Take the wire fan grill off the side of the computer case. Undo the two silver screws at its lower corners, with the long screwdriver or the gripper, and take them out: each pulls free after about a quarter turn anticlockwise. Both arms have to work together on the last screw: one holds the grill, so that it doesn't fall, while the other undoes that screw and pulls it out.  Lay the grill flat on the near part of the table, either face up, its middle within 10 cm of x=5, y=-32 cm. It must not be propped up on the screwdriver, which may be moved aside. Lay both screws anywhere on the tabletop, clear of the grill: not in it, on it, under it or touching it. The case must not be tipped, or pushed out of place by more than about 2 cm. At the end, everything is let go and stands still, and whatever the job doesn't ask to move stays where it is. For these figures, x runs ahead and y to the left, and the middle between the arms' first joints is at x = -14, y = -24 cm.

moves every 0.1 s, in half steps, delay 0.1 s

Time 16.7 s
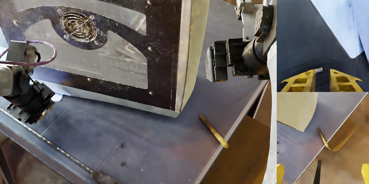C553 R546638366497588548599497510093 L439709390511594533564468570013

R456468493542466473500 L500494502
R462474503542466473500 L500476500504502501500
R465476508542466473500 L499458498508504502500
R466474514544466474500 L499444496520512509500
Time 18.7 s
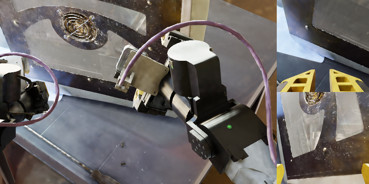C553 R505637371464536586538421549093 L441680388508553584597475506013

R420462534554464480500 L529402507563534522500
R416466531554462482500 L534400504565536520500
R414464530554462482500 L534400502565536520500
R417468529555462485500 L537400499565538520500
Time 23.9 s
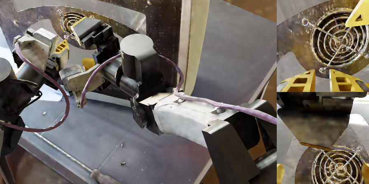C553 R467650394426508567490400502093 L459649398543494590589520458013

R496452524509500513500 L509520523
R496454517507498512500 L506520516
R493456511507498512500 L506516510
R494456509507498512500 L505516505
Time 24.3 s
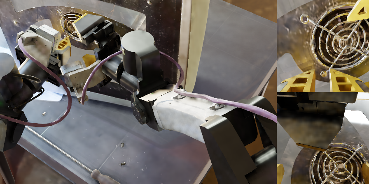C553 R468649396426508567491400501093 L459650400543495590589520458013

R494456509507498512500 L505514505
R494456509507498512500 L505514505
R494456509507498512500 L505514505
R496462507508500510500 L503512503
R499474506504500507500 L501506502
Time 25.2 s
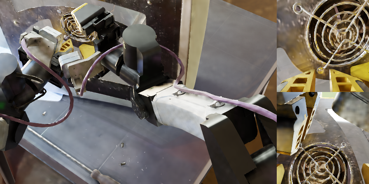C553 R467643397426501567497400498093 L460653401544497590588520457013

R499506498
R499504498
hold
hold
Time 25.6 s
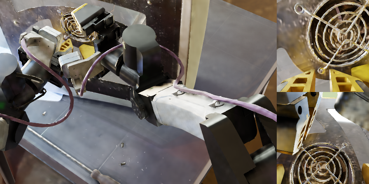C553 R467643397426501567497400498093 L460652401543497590589520458013

hold
hold
hold
R500500500500500498476 L500500498500502500487
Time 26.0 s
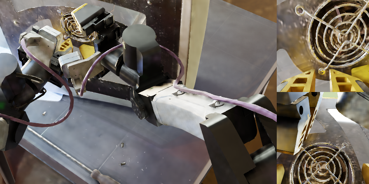C553 R467643397426501567497400498093 L460652401543497590589520458013

R500500500500500498476 L500500498500502500487
R500500500500500498488 L500500498500502500495
R500500500500500498493 L500500498500502500495
R500500500500500498493 L500500498500500500495
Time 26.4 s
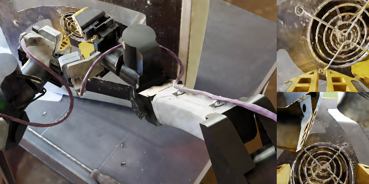C553 R467643397426501567497400498076 L460652401543497590589520458006

R500500500500500498493
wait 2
L500500498482504465495
L500500498464506429495
L500500498449506399495
L500502498440508382496
L500500498437508373495
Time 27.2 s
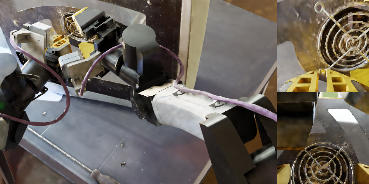C553 R467643397426501567497400498076 L460652401543496590589488457006

L502500499434510368495
L503500497432510366495
L503500497432510366495
L503500495432510366495
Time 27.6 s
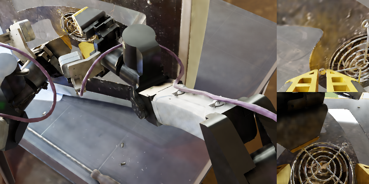C553 R467643397426501567497400498076 L460652401543497590563430468006

L503498495433510364496
L503498495447510396496
L504498493464508427496
L503500488478506455496
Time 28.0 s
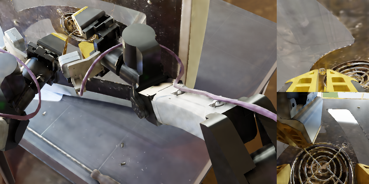C553 R467643397426502567496400498076 L460652401542497590513401490006

L500500482486504474496
L499500477490504483496
L501500480494504490496
L500500482495504495496
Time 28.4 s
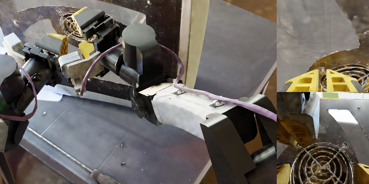C553 R467643397425502567496400498076 L459652400542496591500400496006

L502500484
L502500484
L502500484
L502500484
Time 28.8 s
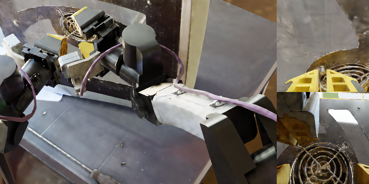C553 R467643397425502567496400498076 L459652400542497591498400497006

L503500486
L502504492
L500514498
L500516500
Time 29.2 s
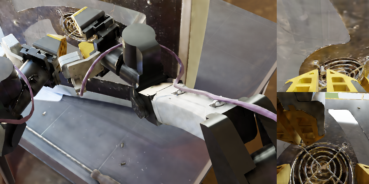C553 R467643397425502567496400498076 L459650398544495590497400496006

L500510502
L500504502
hold
hold
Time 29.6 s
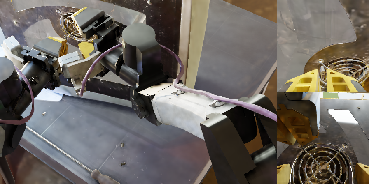C553 R467643397425502567496400498076 L460652398544497590498400498006

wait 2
R505510481491500502490 L485504492495498503496
R510522461483500504490 L469508482488498507496
R526542445469502509490 L460520471478498513496
R538550437458504512504 L455530466470500519496
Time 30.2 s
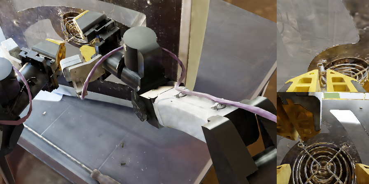C553 R468646395425504567496400501076 L457653396543501590499400502006

R530538454464502512500 L472536472472502520496
R535542459460504513490 L481560477464504522496
R541554461455504516490 L485568478461504525496
R534552463460502513490 L485548484470504521496
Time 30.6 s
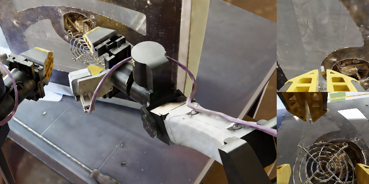C553 R473651387426511566501401517076 L452658392542518589505402517006

R542552465457502514504 L487536486474502522496
R545552462454502518500 L490536489473502524496
R538544464461500515490 L494522492480502522496
R539550460459498517490 L493530494478502523496
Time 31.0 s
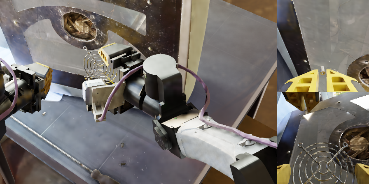C553 R480659383428519566507406535076 L450668389541537583513407535006

R541554459454498520490 L491542496473500526496
R534550461461498517504 L492532500478500523496
R537552460459498517500 L494546501473500526496
R538554456456496520490 L496558501469498527496
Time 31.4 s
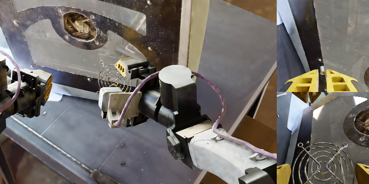C553 R487666379428525564514414549076 L450674387539551577521414546006

R534546461461496517490 L495546503475498525496
R537552458457496516490 L495550503473498526496
R536556453454494518504 L493552502470498528496
R531552458459494517500 L495542505475500525496
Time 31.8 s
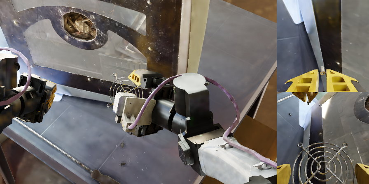C553 R494672376427531561520424562075 L451682385534565568528424559006

R532560452454494518490 L493550502470500528496
R532564446452494519490 L492558500466500529496
R527554451459494517490 L493546502473500526496
R524560444454494518504 L492556498469500527496
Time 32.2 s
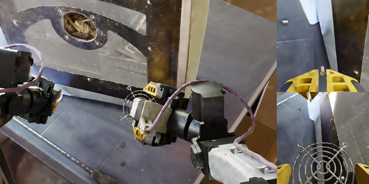C553 R501680372427537557526438574075 L451689386528577557534436569006

R525562440450494521500 L491560496466500531496
R519552447456496518490 L494548501473500526496
R515560438452498519490 L491558496470500528496
R513566431447498522490 L487568493469500527496
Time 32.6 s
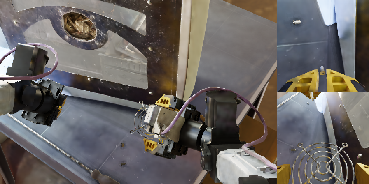C553 R506686368426541553531451581076 L452697385521587545539450577006

R519578422440502526504 L488568497473500524496
R518578420438502528500 L489564495481500518496
R505556431451498525490 L487538495490500514496
R495546437459498523490 L490520500495500511496
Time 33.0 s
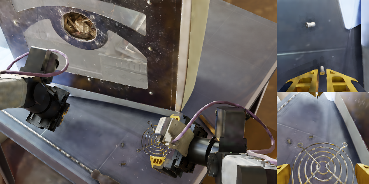C553 R511696361425546547538472588076 L452706385515593535542462582006

R492542442466498522490 L490516500498500510496
R492546442466498520504 L492516500498500510496
R493536453472500520500 L492516500498500510496
R493522463481500518490 L492516500498500510496
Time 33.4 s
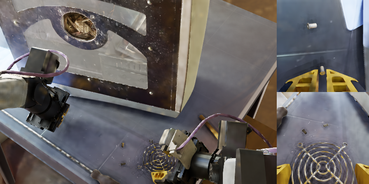C553 R512704354423549540540488591075 L451707385514593535542463583006

R493514471485498517490 L492512500498500508496
R491512477490498516490 L494508501
R490512481492498515504
R490512483495496513500
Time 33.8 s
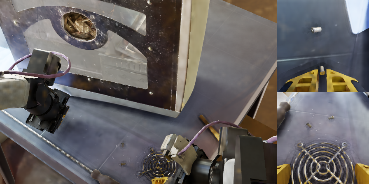C553 R512708352422550539542494591075 L450708384511593534543465583006

R492510484495496513490
R491510485495498511490
R494508484496498509490
R496508483494500507504
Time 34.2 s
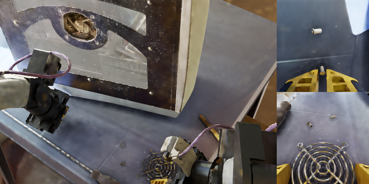C553 R511709352421547538541495591075 L450709384510594534543465583006

R496508483492500506500
R497508481492500506490
R497508481490500506490
R497508481490500506490
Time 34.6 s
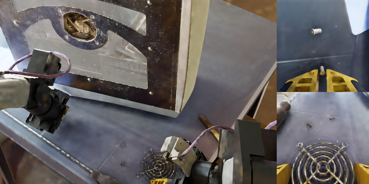C553 R511709353420546539541494591075 L450709385510594534544465583006

R497508481490500506504
R496508483491500504500
R497506487493500502490
R498504493
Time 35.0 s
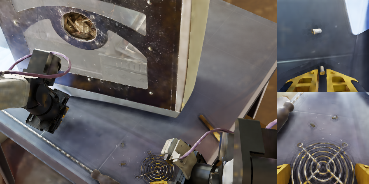C553 R511709351419545538541497591075 L450709384510594534544465583006

R499504496
R500504498498500500504
R500504498
R500504498498500500490
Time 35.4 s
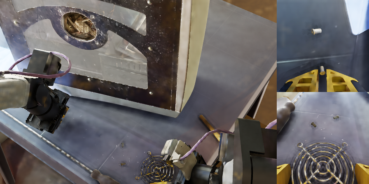C553 R511709350419545538541497591075 L450709384510594534544465583006

hold
R500502498498500500504
hold
R500502498499500498514 L502500500500500500514
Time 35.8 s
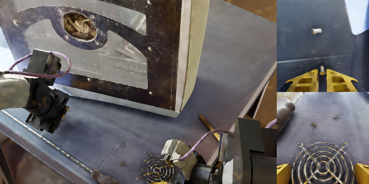C553 R511709350419545537541497591075 L450709384510594534544465583006

R500502500499500498511 L502500500500500500514
R500500500500500500506 L502500500500500500511
R500496502
R499496504
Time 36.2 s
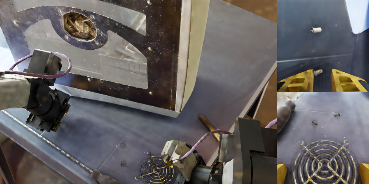C553 R511710350419546537541499591086 L450709384510594534544465583018

hold
R500498502
R506458499 L499460496
R513418497 L496422491
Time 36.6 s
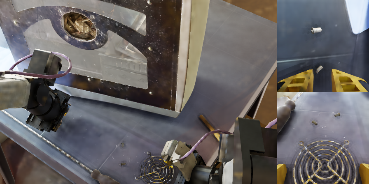C553 R511710350419546537541500591086 L450709384510594534544465583018

R531386493 L491388477
R541378483 L487364462
R525426465488494505500 L487398460
R497466454483490510500 L487444462494500501500
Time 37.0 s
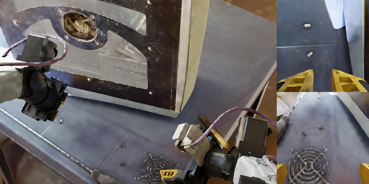C553 R518694353424547544545490589086 L450694384511592537544462582018

R481486458487488511500 L490486467489500501500
R485482478498492510500 L490494473489500501500
R490478491504494509500 L492490482
R492476500506494508500 L493488486
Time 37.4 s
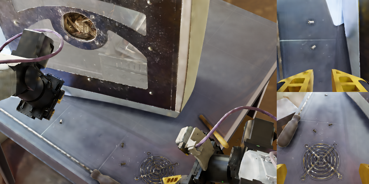C553 R518694348422550537543499590086 L450692381511593534544465583018

R493478502507496506500 L496486491
R496480507507498504500 L499486498
R501486506506500501500 L500486500
R501492506 L500488502
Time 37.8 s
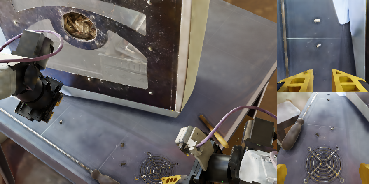C553 R517692347420547537541499591086 L449691380510594532544467583018

R501498504 L499492504
hold
hold
hold
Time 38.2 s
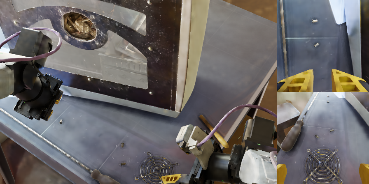C553 R517691348419546537541498591086 L449690380510594533544466583018

hold
hold
hold
hold
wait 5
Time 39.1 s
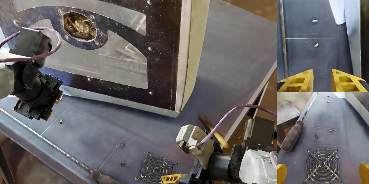C553 R517691348419546537541499591086 L449690380510594533544466583018

hold
hold
hold
hold
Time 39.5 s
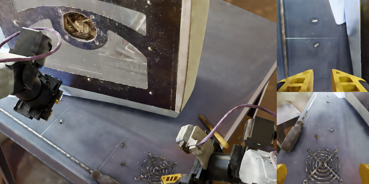C553 R517691348419546537541499591086 L449690380510594533544466583018

done
